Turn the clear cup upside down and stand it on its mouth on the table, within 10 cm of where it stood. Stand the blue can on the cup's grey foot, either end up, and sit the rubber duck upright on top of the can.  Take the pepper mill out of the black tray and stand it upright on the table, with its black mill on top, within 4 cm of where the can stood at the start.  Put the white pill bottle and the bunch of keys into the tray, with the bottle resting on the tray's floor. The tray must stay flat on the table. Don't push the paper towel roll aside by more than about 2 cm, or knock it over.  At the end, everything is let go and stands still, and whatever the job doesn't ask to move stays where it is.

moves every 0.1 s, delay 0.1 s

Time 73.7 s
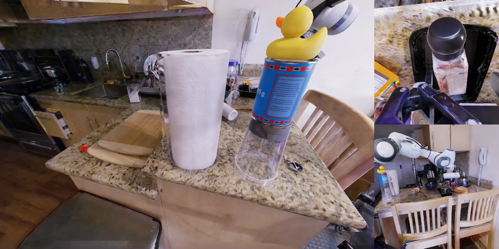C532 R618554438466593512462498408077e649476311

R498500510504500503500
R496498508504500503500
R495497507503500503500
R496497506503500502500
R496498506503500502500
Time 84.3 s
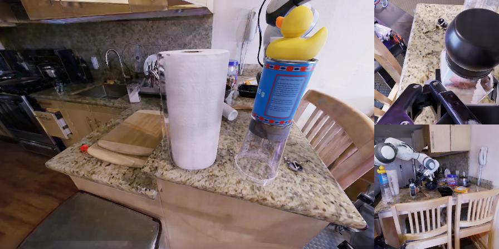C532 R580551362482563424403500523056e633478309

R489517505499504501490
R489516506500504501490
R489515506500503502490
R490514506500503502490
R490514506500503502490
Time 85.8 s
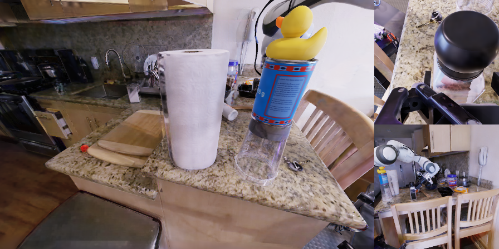C532 R577558362478562424404500527080e632479310

R499502502
hold
hold
hold
hold
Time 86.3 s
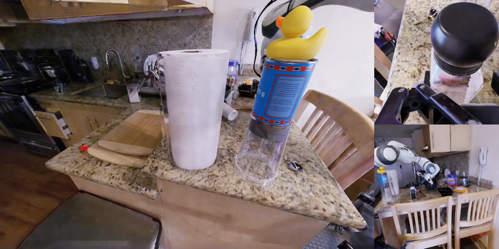C532 R577560363478562425404499528080e632480310

hold
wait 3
R502494506
R504488513
R507480523
R511473530
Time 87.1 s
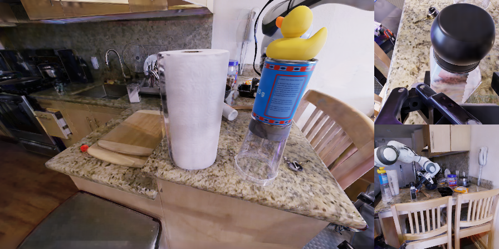C532 R577558365478563426404498528080e632481311

R510471533499498499500
R508472533501497499500
R500476528505494499500
R494479523509491499500
R489481517513488499494
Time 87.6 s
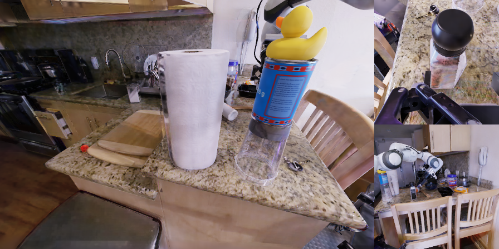C532 R578549376479567428403495524080e632487317

R486483512517485498494
R484485509519483499495
R482487509521482499500
R480489510522482500500
R479489510523483500500
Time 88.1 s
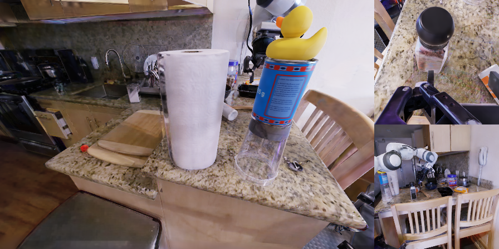C532 R571543380491581442400492504073e627488315

R479491509522484501500
R479494507521484501500
R479501504520485501500
R480506502519485501500
R480513498517486500500
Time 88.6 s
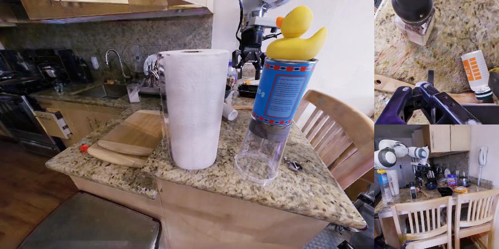C532 R559541385499594466402492482073e621483308

R480517495516486500500
R479522493515487500500
R480525492514488500500
R489519492510491500500
R493518491508493500500
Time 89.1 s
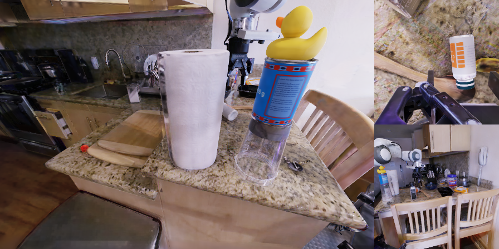C532 R547548386502599485406496467073e618479300

R496516492507494500500
R497515492506494500500
R497514491505494499500
R500510492504495499500
R501508493504496499500
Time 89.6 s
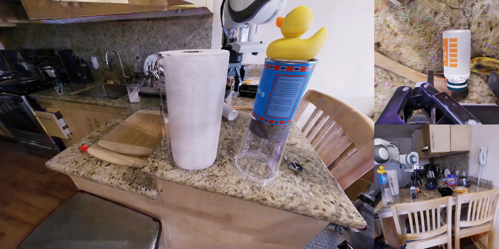C532 R542555385502600492408499461073e617477297

R502506493503497500500
R503506493503497500500
R502506493503497500500
R502507493503496499500
R502507492503496499500
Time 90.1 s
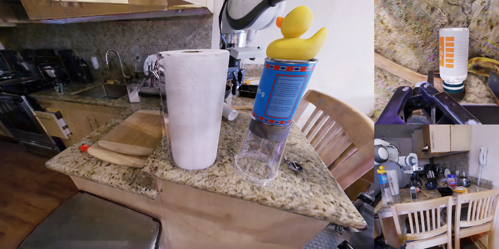C532 R540558385502600495409500459073e616477296

R503504493502497499500
R505502493502498499500
R506500495
R506499495
R506499495
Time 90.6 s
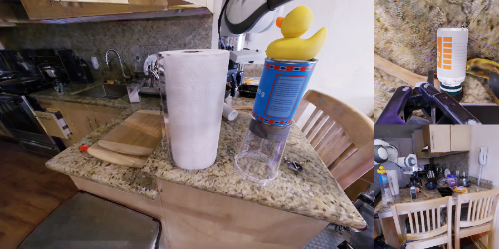C532 R539559384502600497409500458073e616477296

R506499495
R506499494
R505499496
R504500498
R502500500
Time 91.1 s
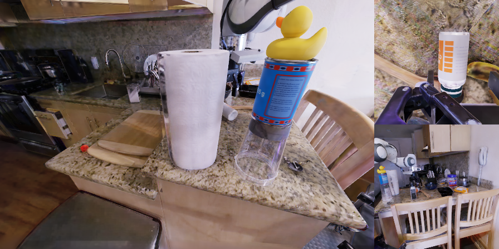C532 R540559383503600498410502456073e617475294

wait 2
R499501501
R498501501
R498501501
R498501501
R499501501
R499501501
R499501501
R500502499
R502504497
R504509495
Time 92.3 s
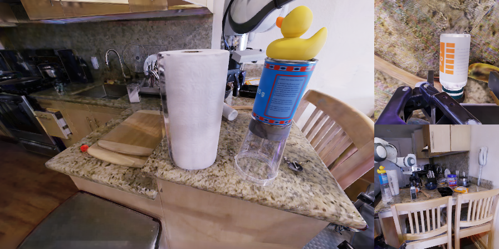C532 R541559383503600498410501457073e618474294

R506513492
R506519492
R506522492
R505523493
R505524494
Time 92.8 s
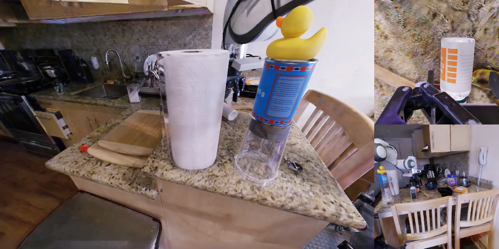C532 R542566382503600498410501457073e618474294

R504522495
R503520496
R502517497
R501515498
R500512499
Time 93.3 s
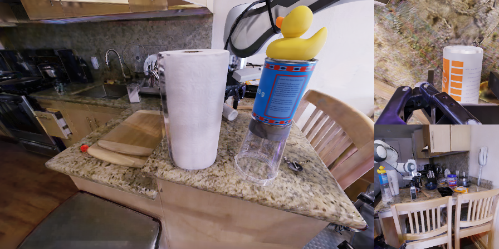C532 R543573380503600498410501457073e618475294

R500510499
R500507500
R500504500
R500503500500500500460
R500502500500500500460
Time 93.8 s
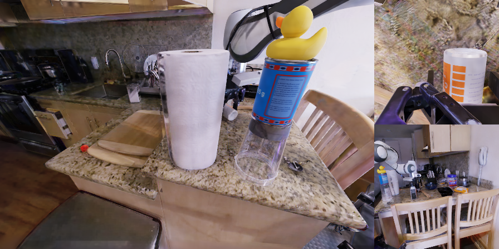C532 R543576380503600498410502457072e617475295

R500502500500500500460
R500502500500500500460
R500501500500500500460
R500501500500500500460
R500501500500500500460
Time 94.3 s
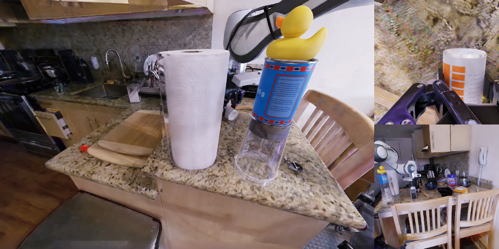C532 R543576380503600498410502457049e617475295

R500501500500500500460
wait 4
R500496501
R500491503
R502480511
R503469520
R504461525
R505459526
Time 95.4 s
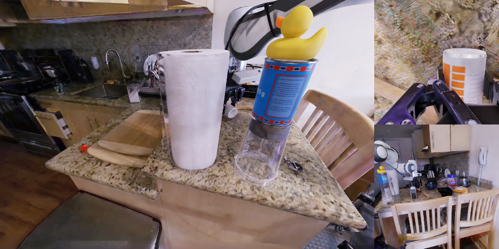C532 R543573383502600500409502458049e618475295

R504469519
R502481512497498499490
R501490506497498499490
R500494502497498499490
R501494501497498499490
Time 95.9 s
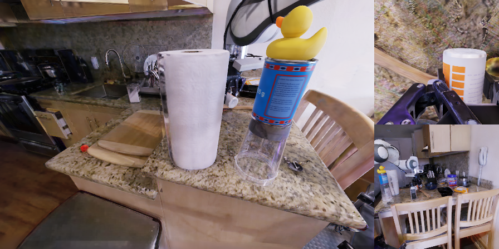C532 R544565389502600501409502458049e618476296

R501493500497498499490
R501492500
R501494500
R500498500
hold
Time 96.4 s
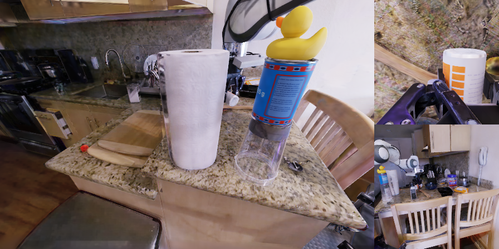C532 R544564389503600499410502457049e617477297

R499502498
R499502498
R499500498
hold
hold
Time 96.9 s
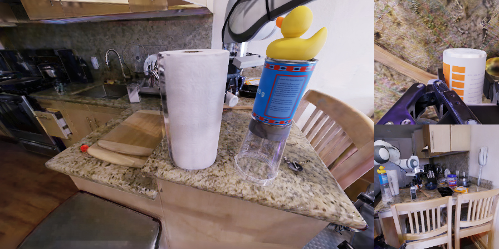C532 R544564389503600498410502456049e617477298

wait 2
R507497505501498500490
R514496511501495499490
R524494519502490498490
R532492525502487496490
R538490528503484495490
R540489530503483494490
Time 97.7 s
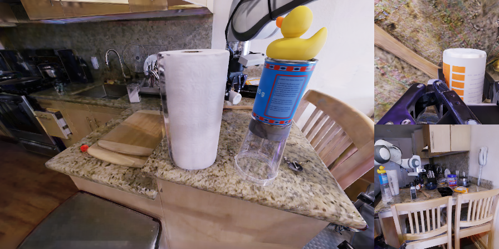C532 R550563394503600499414502449049e619477299

R540489530504483494490
R540490530504483493490
R540490530504483493490
R540491531503483493490
R539491532503484493490
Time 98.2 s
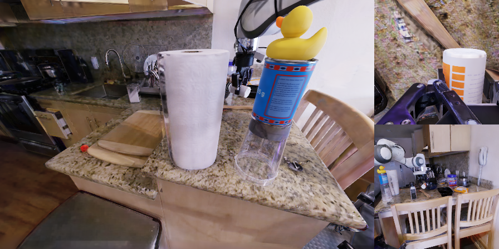C532 R564560405507600503426507433049e623477302

R538493534503484493490
R536495535504485493490
R535498537504485493490
R534500538504486493490
R532501540504486494490
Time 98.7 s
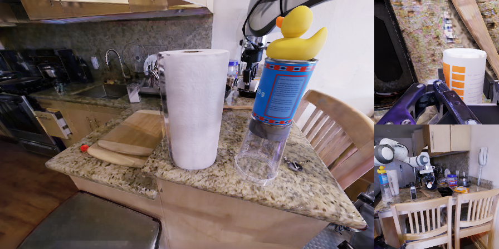C532 R577557416511599507440512421049e626478306

R531502542504487494490
R530503544504488494490
R529504546504489494490
R527505547504489494490
R526507547504490495490
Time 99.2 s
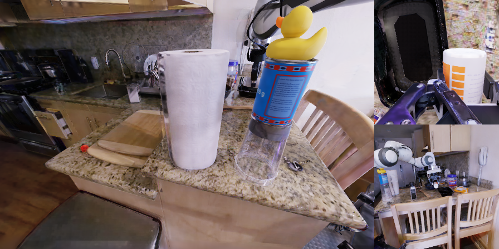C532 R589558428513599510452515413049e628483312

R526508546503490495490
R522511542503491495490
R519514538503493495490
R512520530503494495490
R507524522502496496490
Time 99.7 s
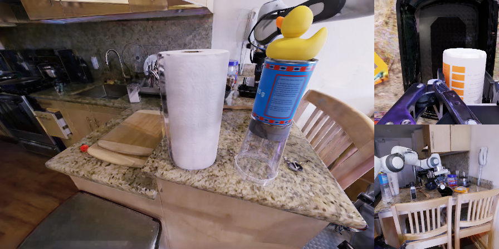C532 R598562441514598513461518410049e630492319

R503519516502497496490
R500517512503497496490
R499515510503498497490
R499514510504498497490
R499511510504498497490
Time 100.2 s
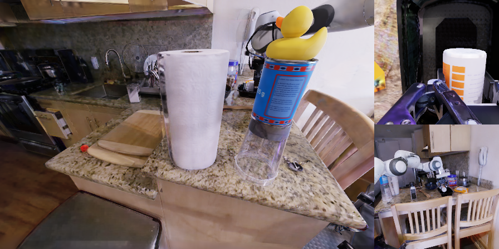C532 R600569444515598511463516409049e630497323

R499510510505498498490
R499510509505498498490
R499510509505498498490
R500510507504498497490
R500510507504498497490
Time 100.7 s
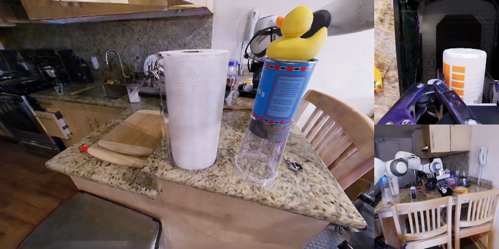C532 R599573445515598512463517409049e629499323

R500510507504499497490
R500508507504499497490
R500506506504499497490
R500503507504499498514
R500502507504499498514
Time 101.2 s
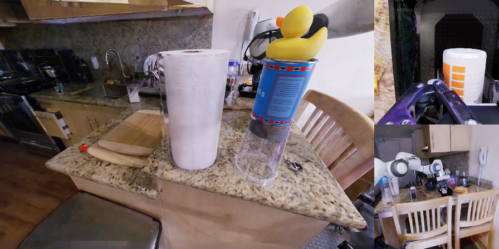C532 R599576445515598512463516408049e629500324

R500501507505499498514
R500501507504499498510
R500502504503499498500
hold
hold
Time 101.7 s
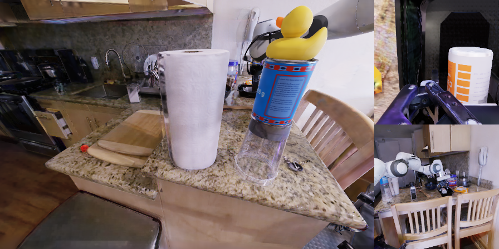C532 R599576446516598515465519408063e629500324

hold
hold
R502498499
R502498499
R501498499
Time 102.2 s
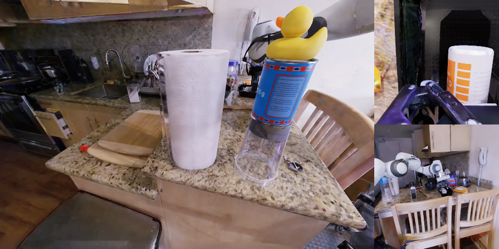C532 R599576446517597515465520409063e629500323

R501498499
R500498499
R500499498
hold
hold
hold
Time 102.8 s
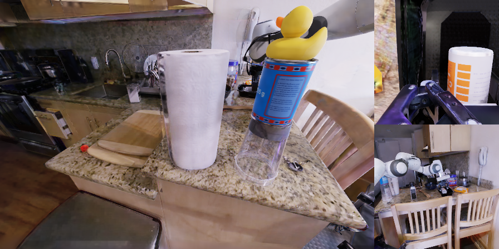C532 R599576446517597515465521409063e629499323

hold
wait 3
R497488499
R495476497
R494462491
R494453485499501500500
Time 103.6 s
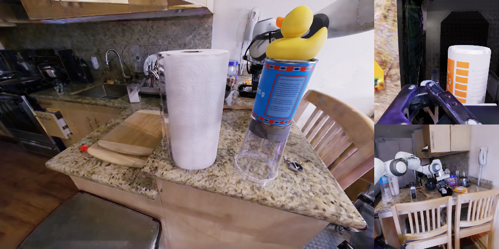C532 R599573446516597516465521409063e629497322

R497453474498503499500
R500457467497504499500
R505465459496505499500
R508471453496506499500
R511474449495507499491
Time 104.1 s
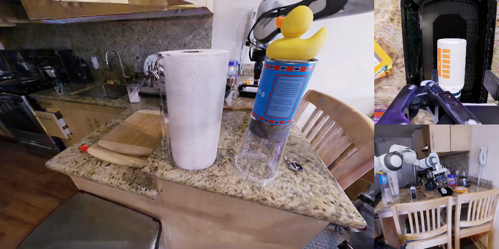C532 R596557439515597516462521410063e629488316

R512475447495507499491
R512475446495507499493
R512475446496507499500
R511476445496508499500
R511477445496509499500
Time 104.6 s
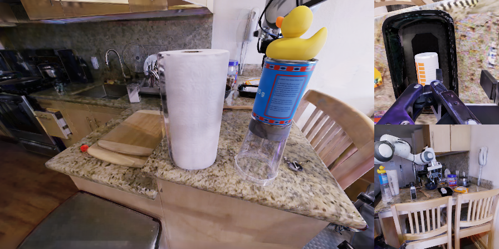C532 R598547424515598512453518413054e633474304

R510478445495510499500
R510479446495510499500
R510480447495511500500
R509481448495513500500
R508482447494514501500
